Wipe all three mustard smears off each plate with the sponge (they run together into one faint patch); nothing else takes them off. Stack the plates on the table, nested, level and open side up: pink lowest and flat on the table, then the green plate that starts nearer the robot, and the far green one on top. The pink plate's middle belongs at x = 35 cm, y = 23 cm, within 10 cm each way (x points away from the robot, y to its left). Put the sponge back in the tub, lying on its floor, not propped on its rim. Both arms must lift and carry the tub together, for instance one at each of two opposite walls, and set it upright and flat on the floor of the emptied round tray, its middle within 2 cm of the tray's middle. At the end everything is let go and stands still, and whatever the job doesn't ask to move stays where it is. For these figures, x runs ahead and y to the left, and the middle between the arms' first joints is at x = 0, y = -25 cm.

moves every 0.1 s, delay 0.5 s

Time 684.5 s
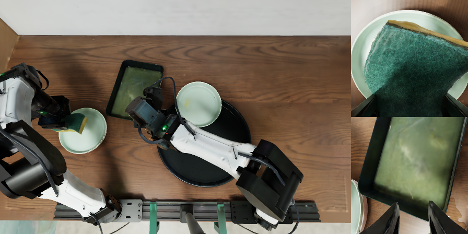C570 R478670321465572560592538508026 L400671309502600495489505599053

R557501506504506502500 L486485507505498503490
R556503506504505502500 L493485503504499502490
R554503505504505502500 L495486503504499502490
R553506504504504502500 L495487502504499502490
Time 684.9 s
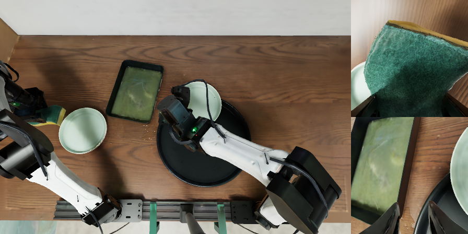C570 R500671324471568567592538501026 L382671314505600493480508598053

R553508504503503502500 L495487502504498502490
R551512504502501502500 L496488502504499502490
R548516504502500502500 L497489501503499502490
R536517502501498502500 L499491501
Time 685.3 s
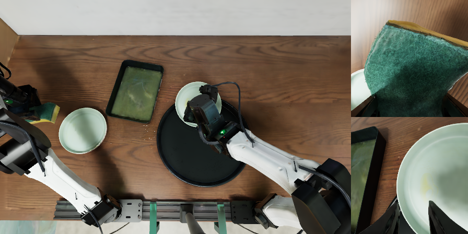C570 R522671328478565573592539494026 L380670315504600494479507598053

R527517500500496502500 L500491501
R510512498500495502500 L500492501
R500510497499496502500 L500493500
R493509496498496502500 L500494500
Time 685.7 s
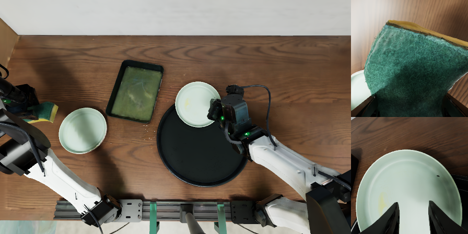C570 R543674331483562577591539488026 L379670315503600495479505598053

R495508497499498503500 L500497500
R496507497499499503500
R497508497498500502500
R498507498
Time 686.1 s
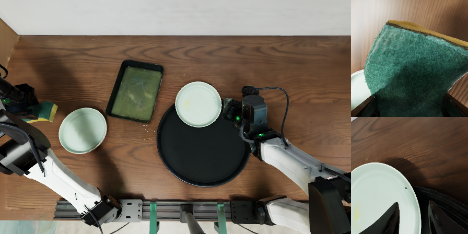C570 R551676332483561577592539490026 L379668315502600497479504598053

R498504499
R498502499
hold
hold
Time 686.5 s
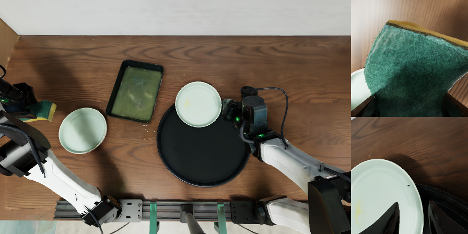C570 R550677331481561577592539492026 L379667315502600497479503598053

hold
hold
R497509502501500501500
R494518503502499502500
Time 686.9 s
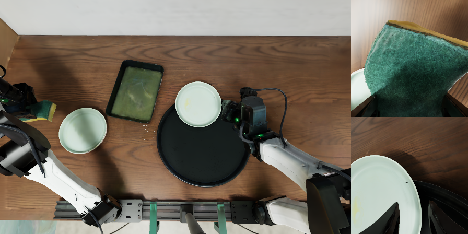C570 R550678331481562576591540491026 L379667315502600497479503598053

R495519499
R494520496
R492514499
R492516500
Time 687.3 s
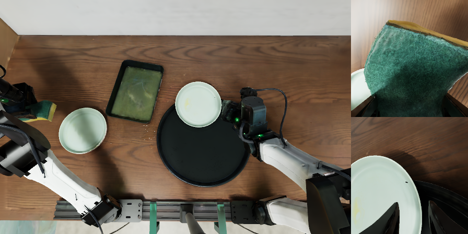C570 R550678332480560578591541491026 L379667315502600497479503598053

R494515498
R495512498
R495509499
R495509499
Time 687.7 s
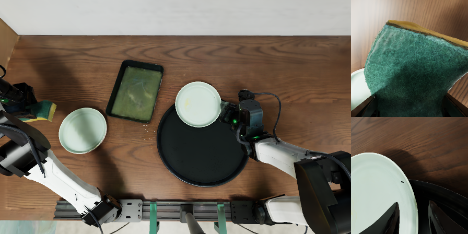C570 R549684332479559578590543491026 L379667315502600497479503598053

R496509499
R496510499
R497507499
R498504499
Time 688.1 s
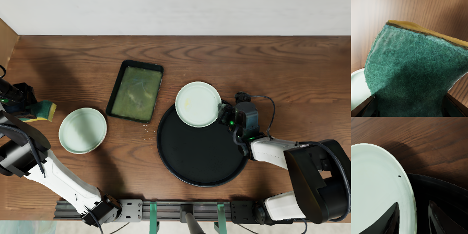C570 R547689332479560577590543492026 L379667315502600497479503598053

R498501499
hold
hold
R499501500501500499492
